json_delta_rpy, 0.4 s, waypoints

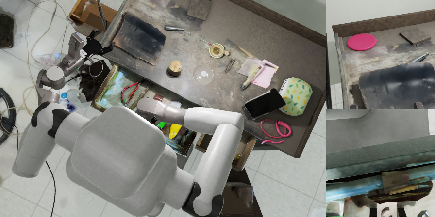R 179 50 -77, -1 0 -100, 19 98 0, 25. L 363 338 163, 92 -25 -29, -27 -96 -2, 70. Camera 67 -79 1259, 14 7 -99, 47 -88 0

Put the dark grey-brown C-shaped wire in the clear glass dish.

{"right": {"position": {"x": 3.5, "y": -0.1, "z": -3.7}, "rotation": {"roll": -0.1, "pitch": -0.3, "yaw": -0.1}}}
